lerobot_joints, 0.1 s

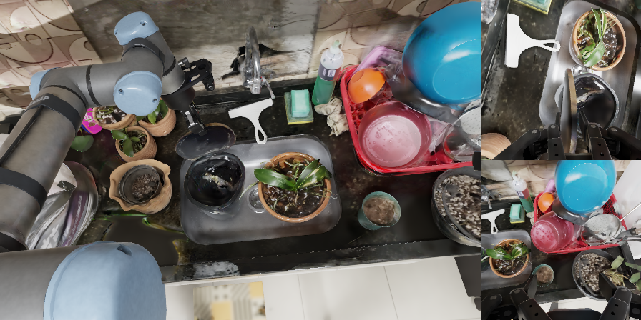R joints -73 -54 -113 -78 81 15, 373 -373 414, 45 -3 -89, 0 -100 3, 87. L joints -84 -108 -92 -80 78 75, 574 173 179, -13 -23 -96, -91 -35 21, 29. Camera 154 6 895, 41 7 -91, 3 -100 -7
{"right_j1.pos": -72.7, "right_j2.pos": -54.1, "right_j3.pos": -112.8, "right_j4.pos": -78.0, "right_j5.pos": 81.1, "right_j6.pos": 14.7, "right_grip.pos": 100, "left_j1.pos": -83.8, "left_j2.pos": -107.8, "left_j3.pos": -91.8, "left_j4.pos": -79.6, "left_j5.pos": 77.5, "left_j6.pos": 74.7, "left_grip.pos": 34}

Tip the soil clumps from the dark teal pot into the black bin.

{"right_j1.pos": -72.7, "right_j2.pos": -54.1, "right_j3.pos": -112.8, "right_j4.pos": -78.0, "right_j5.pos": 81.1, "right_j6.pos": 14.7, "right_grip.pos": 100, "left_j1.pos": -83.1, "left_j2.pos": -106.7, "left_j3.pos": -89.9, "left_j4.pos": -82.1, "left_j5.pos": 77.7, "left_j6.pos": 74.8, "left_grip.pos": 34}
